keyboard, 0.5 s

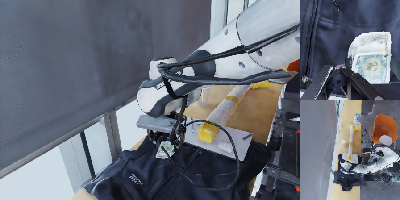R 27 473 589, 0 100 0, -92 0 40, 66. Camera 514, -3 41 91, 100 7 0

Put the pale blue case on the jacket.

> d4 r43 q1 z21
